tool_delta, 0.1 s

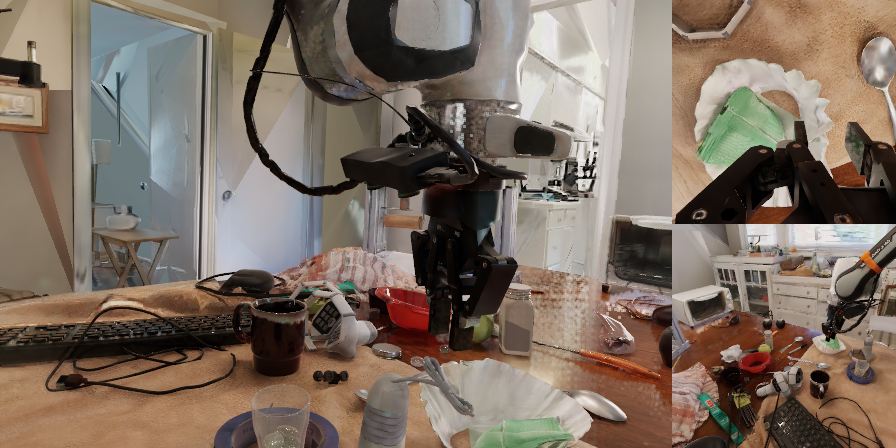R 119 140 439, 0 100 8, -34 -7 94, 31. Camera 249, 0 9 100, 100 -4 0

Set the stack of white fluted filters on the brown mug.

R475508514496504498501
